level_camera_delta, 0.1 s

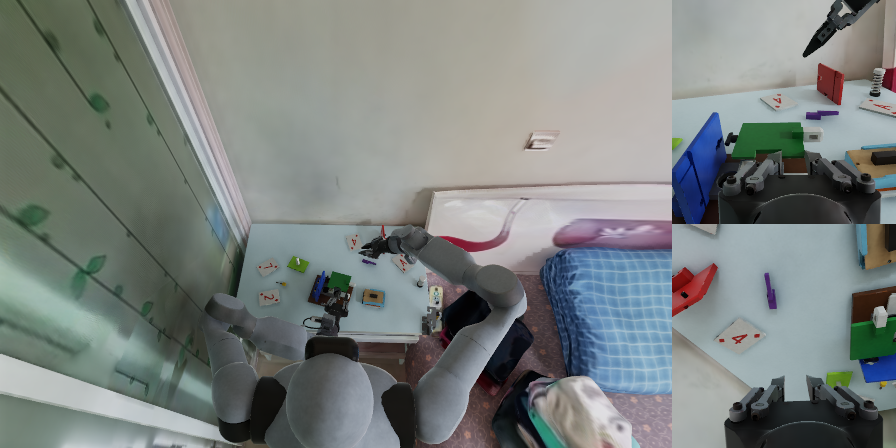R 81 1253 725, -58 75 31, -46 0 -89, 25. L 7 1340 585, 27 37 89, 96 -1 -29, 26. Camera 1396, -1 83 56, 100 2 0

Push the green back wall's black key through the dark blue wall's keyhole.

R500500500500500500501 L495505499500501499486
